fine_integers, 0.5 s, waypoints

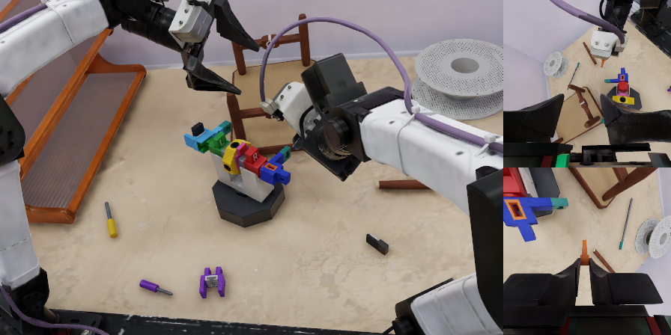R 277 -179 130, 58 24 -77, 72 -59 36, 17. L 366 -25 266, -14 -91 -40, -83 33 -46, 77. Camera -250 -196 701, 65 21 -73, 14 -98 -16
27692,-17900,12999,25352,13932,10239,1713,36560,-2544,26593,9534,-19918,11920,7687

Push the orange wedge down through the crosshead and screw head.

26912,-14197,16447,19495,20085,5421,156,36634,-2268,26652,9761,-19664,11776,7704
